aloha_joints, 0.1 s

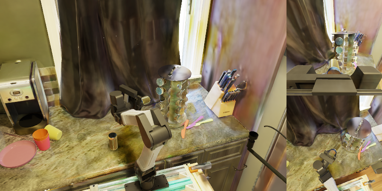R joints 15 72 41 21 67 15, 347 -63 219, 61 -79 -7, -79 -61 -9, 41. Camera -654 214 955, 80 -24 -55, -29 -96 0
[0.265, 1.253, 0.707, 0.360, 1.170, 0.265, 0.55]

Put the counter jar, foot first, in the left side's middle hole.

[0.196, 1.379, 0.644, 0.715, 1.213, 0.014, 0.00]
